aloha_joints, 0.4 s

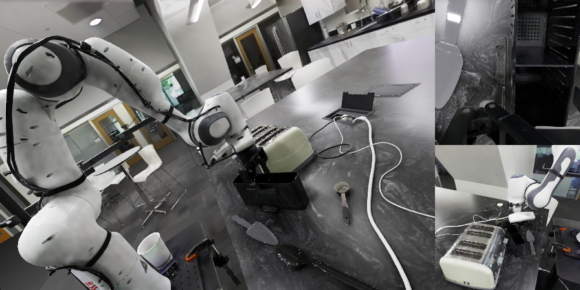R joints 2 15 11 -138 -8 153 75, 486 118 103, 0 0 -100, 83 55 0, 80. Camera 326 -534 512, 12 95 -30, 84 -26 -48
[0.028, 0.265, 0.199, -2.401, -0.140, 2.663, 1.307, 0.91]

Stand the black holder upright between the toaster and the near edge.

[0.028, 0.266, 0.198, -2.398, -0.140, 2.661, 1.306, 0.91]
